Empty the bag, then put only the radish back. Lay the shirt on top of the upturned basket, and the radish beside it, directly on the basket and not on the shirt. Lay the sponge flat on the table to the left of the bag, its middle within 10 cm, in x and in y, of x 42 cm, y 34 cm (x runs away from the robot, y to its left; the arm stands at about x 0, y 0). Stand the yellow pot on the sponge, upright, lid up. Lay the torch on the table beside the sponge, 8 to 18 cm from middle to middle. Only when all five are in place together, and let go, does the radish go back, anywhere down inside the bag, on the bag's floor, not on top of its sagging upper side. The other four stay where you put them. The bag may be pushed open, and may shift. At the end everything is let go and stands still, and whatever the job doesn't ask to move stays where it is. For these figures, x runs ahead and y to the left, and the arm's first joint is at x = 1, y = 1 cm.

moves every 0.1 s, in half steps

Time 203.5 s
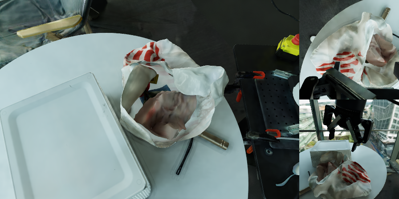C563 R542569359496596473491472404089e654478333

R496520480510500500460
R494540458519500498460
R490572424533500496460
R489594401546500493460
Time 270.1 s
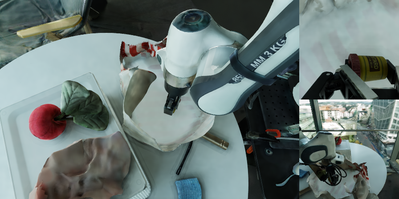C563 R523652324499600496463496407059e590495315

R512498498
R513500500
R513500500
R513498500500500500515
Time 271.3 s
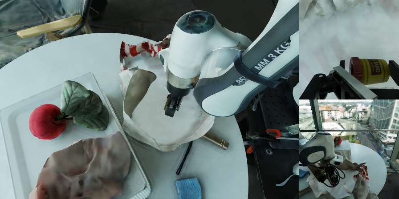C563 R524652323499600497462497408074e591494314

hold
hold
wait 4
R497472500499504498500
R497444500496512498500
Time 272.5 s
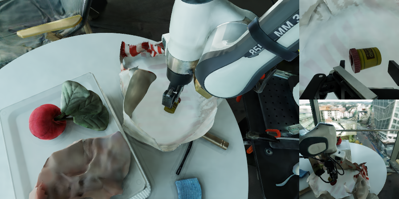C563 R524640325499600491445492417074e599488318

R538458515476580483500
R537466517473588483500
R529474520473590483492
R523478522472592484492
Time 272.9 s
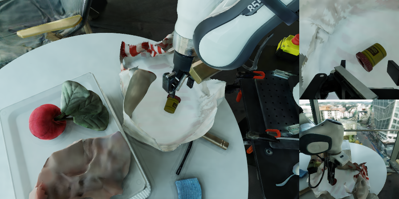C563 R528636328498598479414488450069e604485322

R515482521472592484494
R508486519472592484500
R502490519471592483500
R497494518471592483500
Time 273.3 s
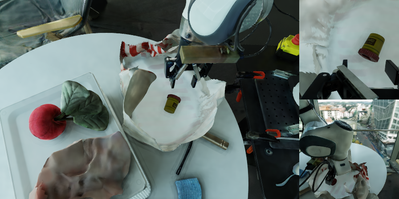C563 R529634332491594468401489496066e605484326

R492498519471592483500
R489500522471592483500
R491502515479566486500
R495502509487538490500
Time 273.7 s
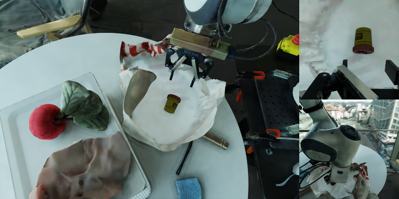C563 R528634336482591462407496537066e605484327

R497504503492518493500
R497504497495510494500
R497504497495506494500
R497504497496504495500
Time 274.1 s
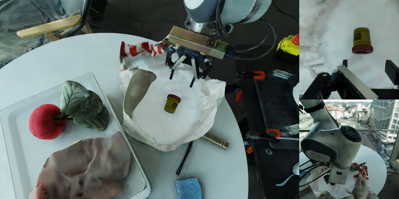C563 R528634335481590461409499541066e605484328

R497504500
R497504503
R495504504
R495504504
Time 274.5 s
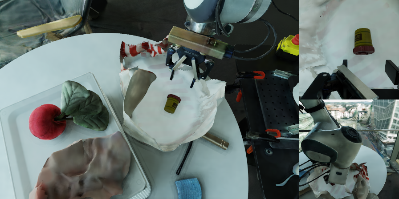C563 R529634335481590460409500542066e605484328

R495502504
R497502503
hold
hold
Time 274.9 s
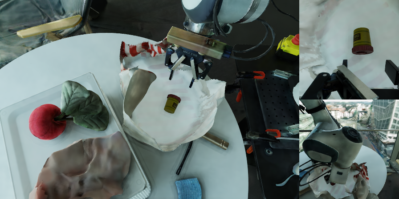C563 R528635335482590460409500542066e604485327

hold
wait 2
R494522487500496500500
R487544474500492500500
R482568465500492500500
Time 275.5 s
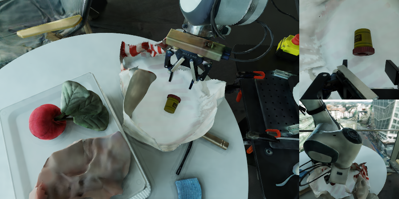C563 R527637334483590460409501541066e602486326

R479584461
R481580467
R483570475
R484550487
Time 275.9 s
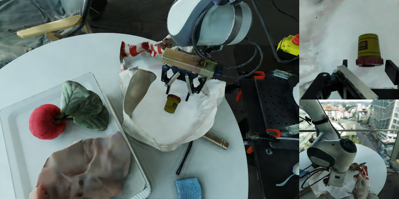C563 R526647328485590459408503540066e593492323

R485534491
R488524494502500506500
R488518494502500506500
R492514496502500506500
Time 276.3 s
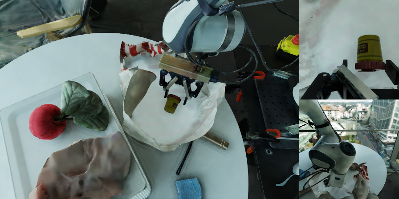C563 R525650327485590459408503540066e589494321

R494510499502500506500
R496506501502500506500
R497506503502498506500
R496504501502498506500
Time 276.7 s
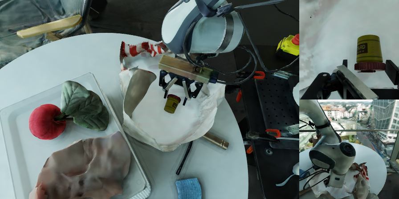C563 R525651327485590459408503540066e589495321

R496504501
R498504501503500503460
R500504503504500502460
R500502503503500500460
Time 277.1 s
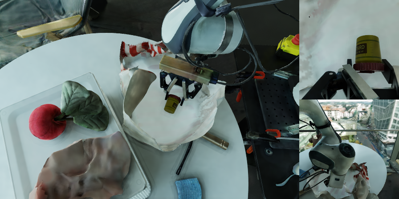C563 R524651327483590459408501539053e589495322

R501502502503500500460
R501500502500500500460
R501500502500500500460
R501500502500500500460
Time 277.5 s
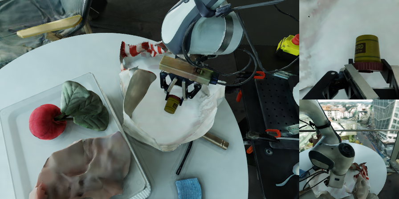C563 R524651327483590460408500539049e589495322

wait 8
R502472499
R502442499
R502402499
R503368495
R510350477501498502490
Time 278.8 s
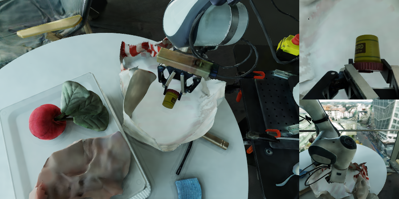C563 R522642329483591461407499538049e595490323

R519346459504494502490
R527364432518480506490
R532382415529468510490
R533406398537460514490
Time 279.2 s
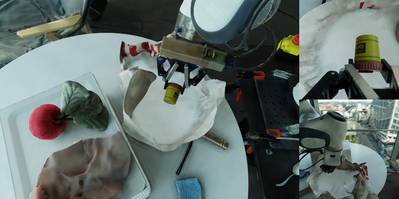C563 R521624322484594470404491525049e612482325

R533424388539456517490
R530446391541454519490
R528462398541454519490
R526480405541454519490
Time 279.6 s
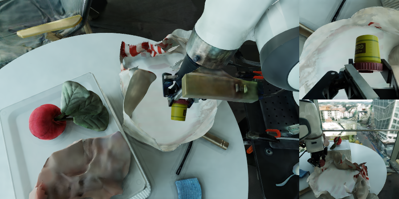C563 R523617306480597487402480496049e621479325

R522494410542454517490
R520504414544454519490
R516510418544456519490
R510516420545456520490
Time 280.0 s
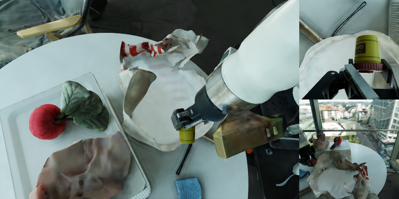C563 R526618292472596503410475465049e621479323

R502520416546454522490
R493520415548454521490
R486518416549456522490
R481516413550456524490
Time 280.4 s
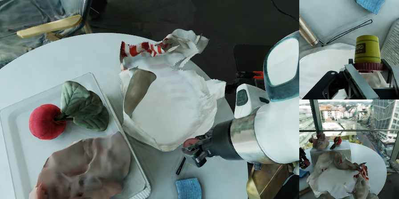C563 R529622279461591515425479437049e617481317

R480514408549454525490
R479514407550454527490
R479514407548454528490
R478518410545454528490
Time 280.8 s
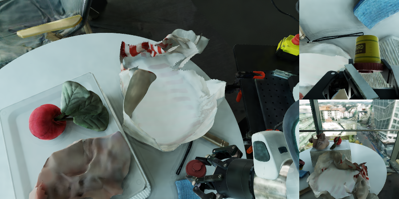C563 R530625268450583524443489418049e612483310

R477522411544456526490
R476540426530470522490
R475556438518484516490
R475556456509492514490
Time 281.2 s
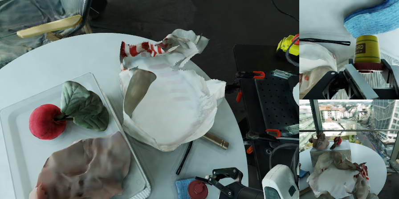C563 R531632256440575527460501408049e606489299

R473550470504496512490
R474534480502498512490
R475520485502498512490
R476508489500498513490
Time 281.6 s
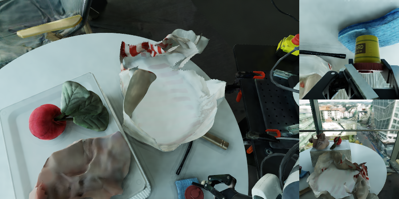C563 R530640254440575528461502408049e601494295

R477502490500500513490
R478496492500500513490
R480494491500498513490
R481490492502498512490
